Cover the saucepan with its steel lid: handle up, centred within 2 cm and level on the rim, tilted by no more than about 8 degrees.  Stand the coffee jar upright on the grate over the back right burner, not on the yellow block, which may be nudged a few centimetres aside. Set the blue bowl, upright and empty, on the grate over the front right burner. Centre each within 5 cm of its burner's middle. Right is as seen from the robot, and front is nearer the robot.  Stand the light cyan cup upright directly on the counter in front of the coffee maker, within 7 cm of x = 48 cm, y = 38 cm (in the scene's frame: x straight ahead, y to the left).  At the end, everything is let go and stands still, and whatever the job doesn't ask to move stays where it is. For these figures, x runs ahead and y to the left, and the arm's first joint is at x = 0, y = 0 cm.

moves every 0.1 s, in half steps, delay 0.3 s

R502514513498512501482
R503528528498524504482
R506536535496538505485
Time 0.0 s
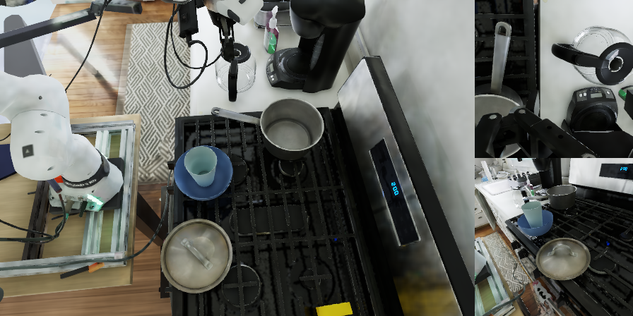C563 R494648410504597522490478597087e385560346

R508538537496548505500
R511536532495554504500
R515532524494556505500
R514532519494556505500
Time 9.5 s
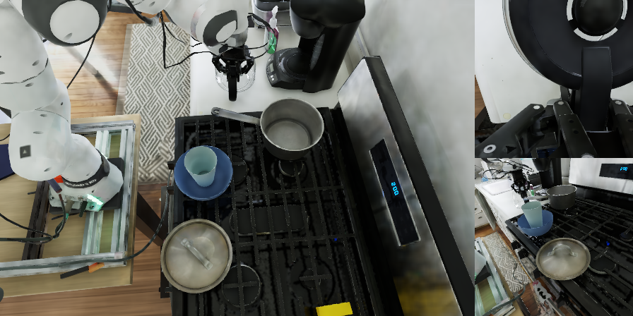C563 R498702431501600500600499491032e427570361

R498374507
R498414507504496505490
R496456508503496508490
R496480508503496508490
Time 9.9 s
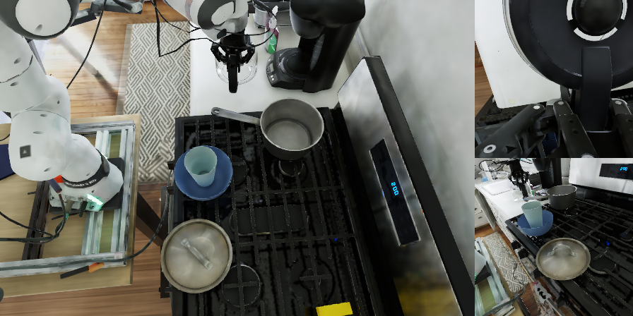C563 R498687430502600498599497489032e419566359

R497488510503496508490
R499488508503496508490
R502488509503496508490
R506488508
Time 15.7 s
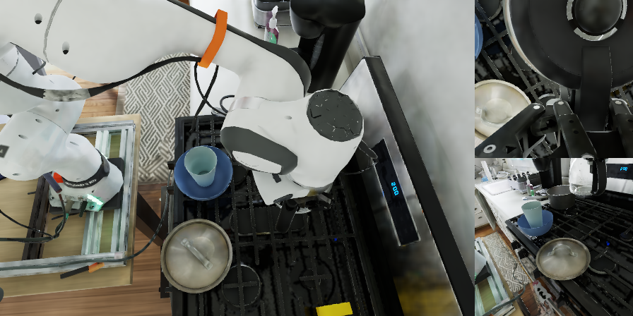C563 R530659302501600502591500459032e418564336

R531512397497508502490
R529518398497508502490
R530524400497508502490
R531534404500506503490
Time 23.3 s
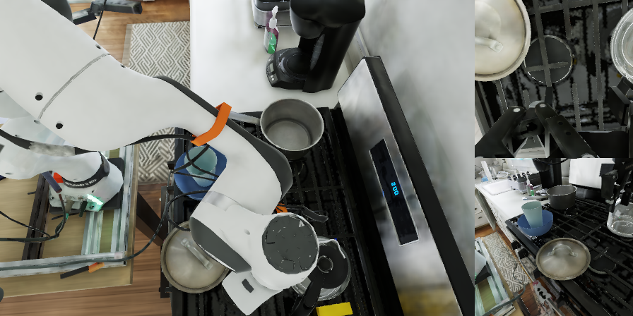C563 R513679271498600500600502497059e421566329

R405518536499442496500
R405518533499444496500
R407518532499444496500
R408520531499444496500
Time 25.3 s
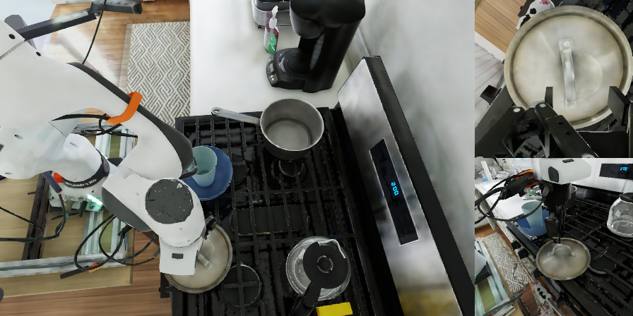C563 R473695289498600501574501567059e393560339

R502492486498496497500
R502492486
R502494486
R500494487
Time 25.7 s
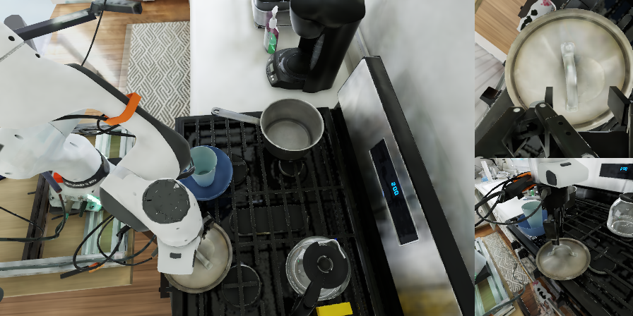C563 R472695289499600501574500568059e393560339

R500496490
R501498494
hold
hold
hold
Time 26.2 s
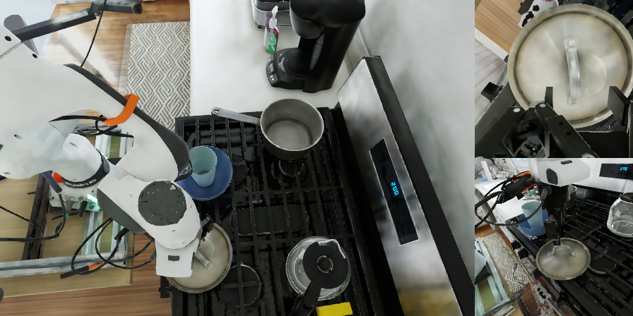C563 R473695287500600500573500568059e392560339

hold
hold
hold
hold
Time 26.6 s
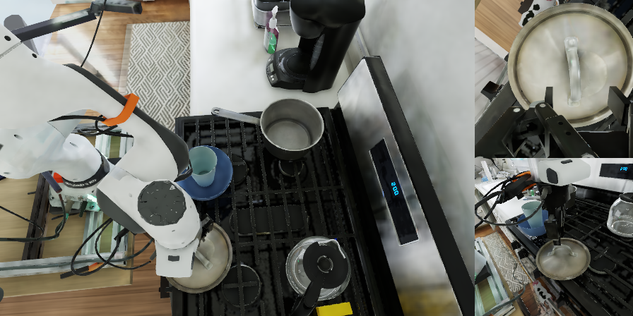C563 R473694287500600500572500569059e392560340

R502520499500492500500
R503536498500484500500
R505548496501480502500
R503548498501482502500
R503546498501488502500
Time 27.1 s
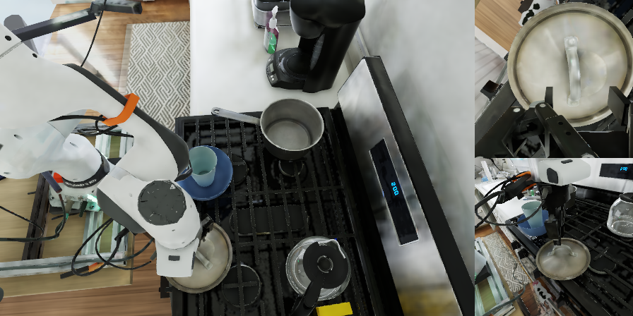C563 R473695287501600499571500570059e393560339

R504540499503494500500
R504534502
R504532502
R505530504
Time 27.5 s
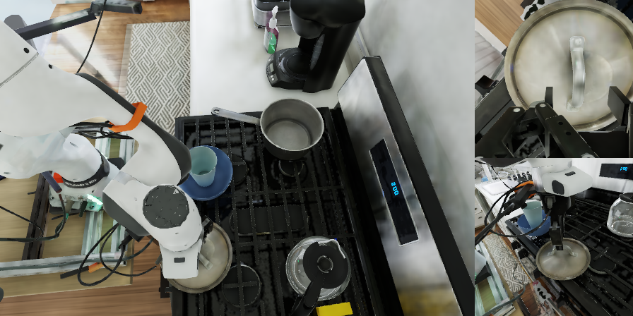C563 R473700287500600499565501576059e397560337

R505530504
R504528505
R504522505
R505516506
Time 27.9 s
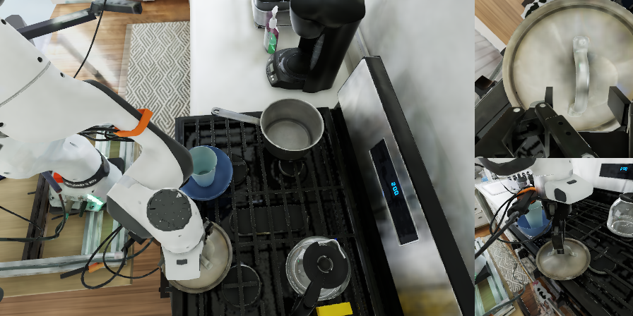C563 R473704286500600498564501576059e401561336

R505510506
R505508506
R505508506
R505508506
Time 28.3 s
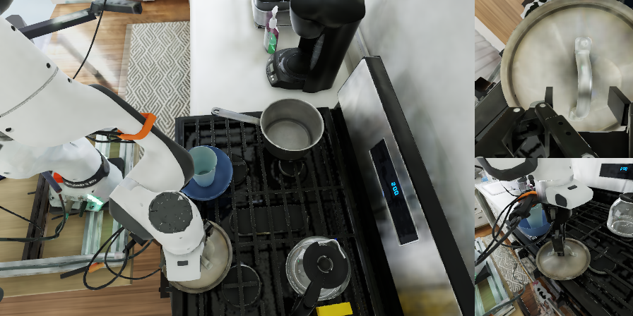C563 R473706286499600499564502576059e403561335

R505508506
R504506505
R502504503
hold
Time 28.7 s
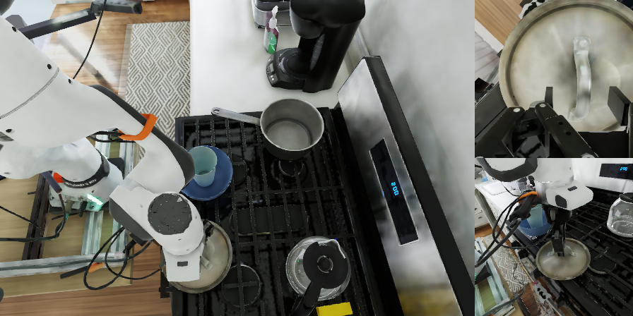C563 R473706286500600500565500576059e403561335

hold
hold
hold
hold
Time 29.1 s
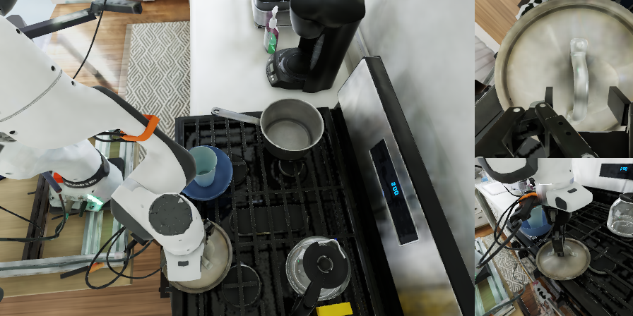C563 R473707287500600500565500576059e404561334

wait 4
R502498499500500500460
R502498499500500500460
R502498499500500500460
R502498499500500500460
R502498499500500500464
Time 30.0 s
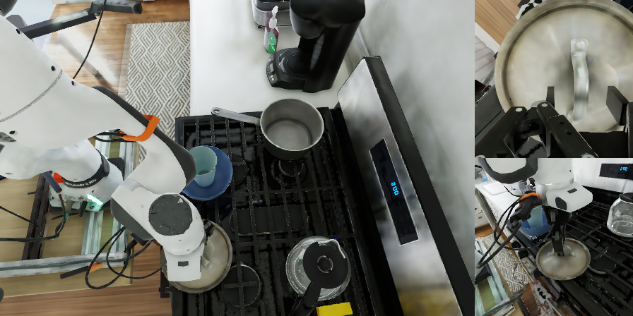C563 R473707287500600500565500576051e404561334

R500498500500500500474
R500498500500500500484
R500498500500500500485
R500498500500500500485
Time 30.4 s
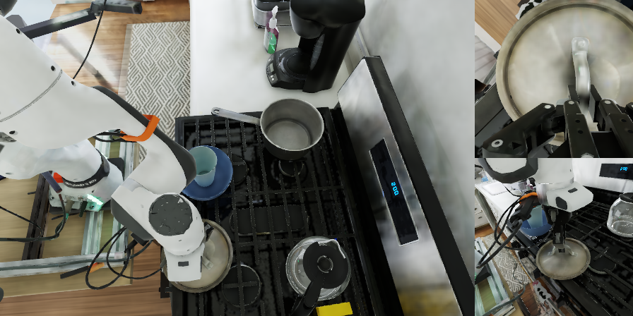C563 R474707287500600500565500576015e404561334

R500498500500500500485
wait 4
R500478500
R500456500
R501416504
R500380510
R508354524
R514342535
R519362546
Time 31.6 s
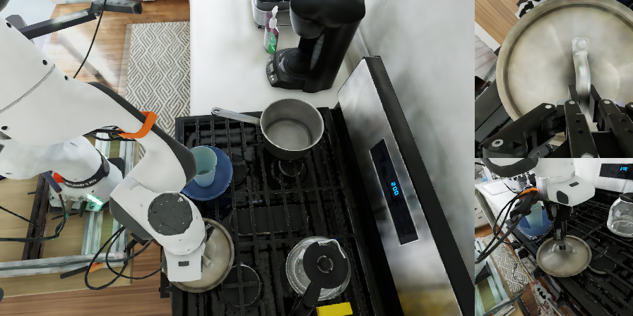C563 R475702287501600501565499576014e400561336

R520384550495502504490
R525414556495504506490
R531434562495504506490
R537450567495504506490
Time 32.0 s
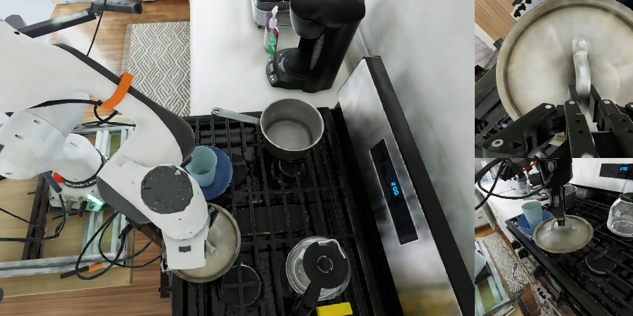C563 R479682292503600502564496577015e387560342

R543458570498504507490
R548466574499506506490
R550472577499506506490
R553480578499506506490
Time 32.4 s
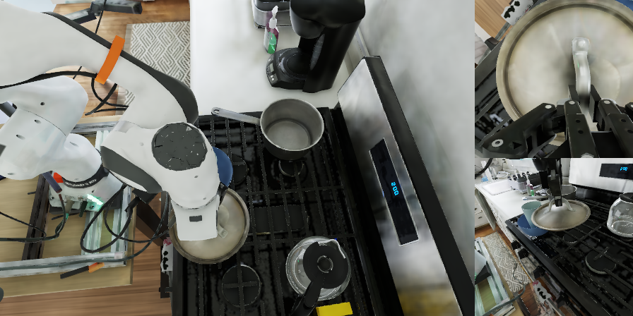C563 R485672301502600500563498578015e382560345

R554488579499506506490
R556492578502506506490
R557494577502506506490
R559494576500506507490
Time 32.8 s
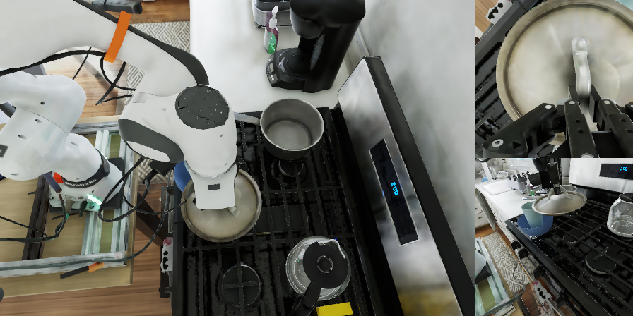C563 R492668313503600500563499578015e383560346

R560494577500508507490
R561496579500508507490
R561496579500506507490
R561496579500506507490
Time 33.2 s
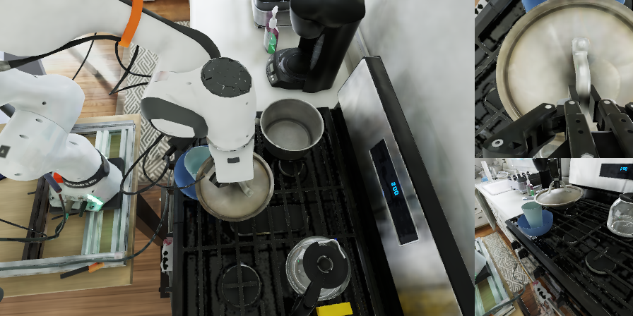C563 R500667324503600500562498578015e388560346

R561494579500506507490
R561496579499508506490
R561496579499508506490
R561500579500506507490
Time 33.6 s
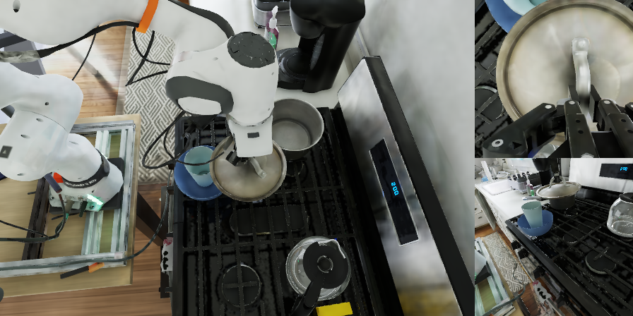C563 R508666336503600500562498578015e394560346

R560500577500506507490
R545502554500506507490
R543506548499506506490
R538506541499506506490
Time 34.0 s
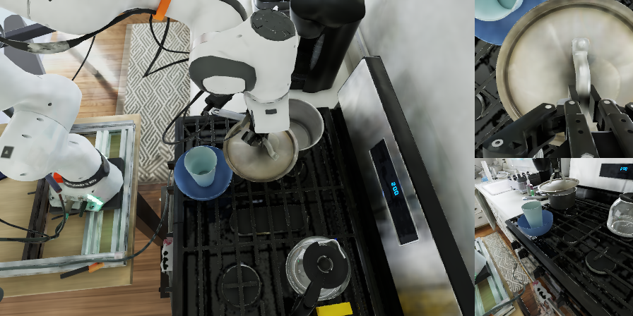C563 R517665348503600500563498578015e401560346

R536506541498506507490
R528504531496506505490
R525510526496506505490
R519512518496506505490
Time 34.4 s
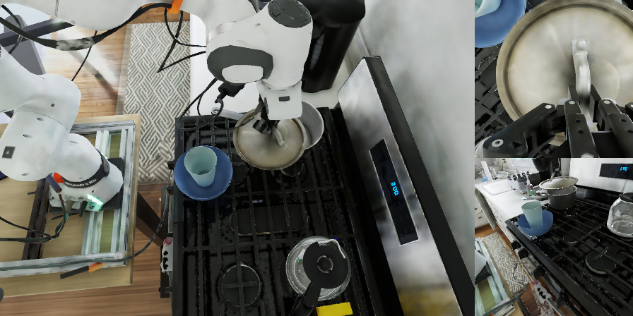C563 R522666355502600501563497578015e407561346

R518514514495506504490
R517514512495506504490
R516514511495506504490
R517512510494506502490
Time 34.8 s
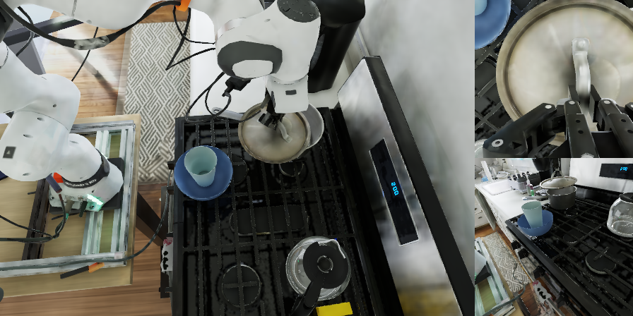C563 R526667361502600503563497578015e412562346

R519512508494506502490
R519512508494504502490
R515508504493504500490
R514506499493504500490
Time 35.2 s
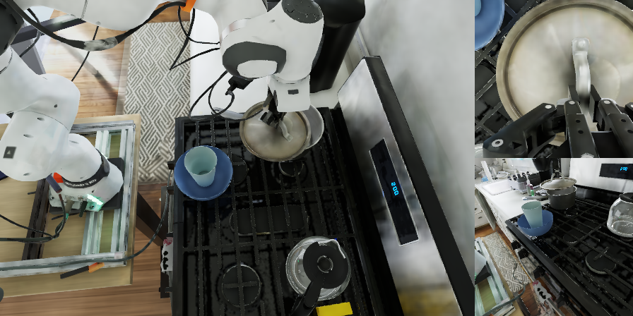C563 R527669363501600503563497577015e414563346

R512504496493504500490
R511502494493504500490
R511502494493504500490
R511502494493504500490
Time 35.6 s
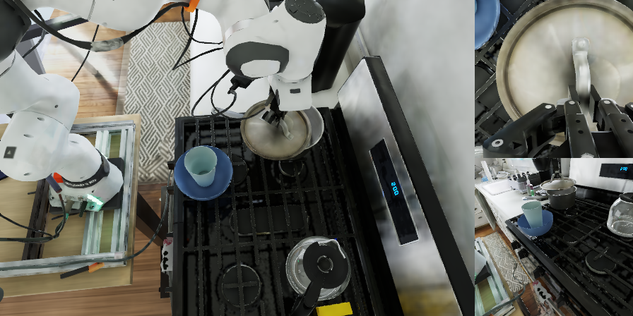C563 R528670364500600503563497577015e416563346

R508502497493504500490
R504502499
hold
hold
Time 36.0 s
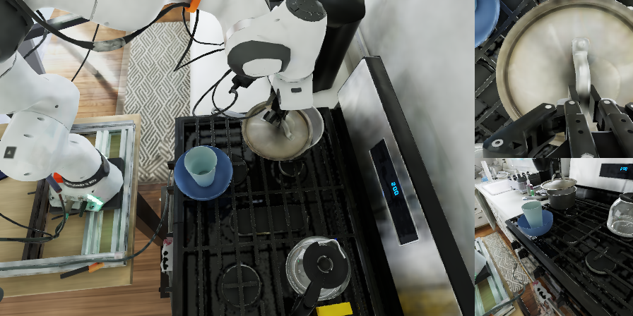C563 R529670364501600501564499577015e417563346

R496498498
R496498498
R496498498
R496498498
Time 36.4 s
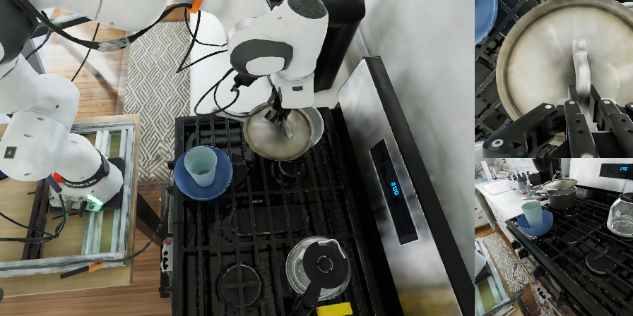C563 R530670364501600500565500576015e418564347

R496498498
hold
hold
hold
